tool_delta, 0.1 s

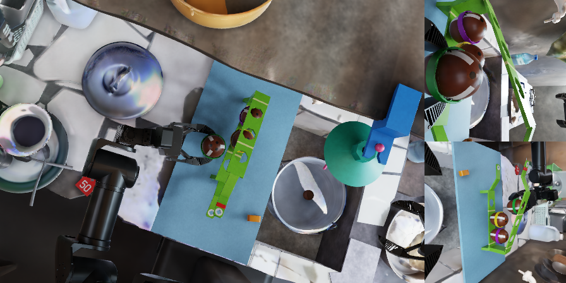R 533 925 -63, -76 50 41, 46 -4 89, 82. L 125 1064 127, 95 30 -8, -11 9 -99, 60. Camera 1380, 12 98 13, 99 -12 0

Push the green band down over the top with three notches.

R500500500500500500500 L468533511495500491459
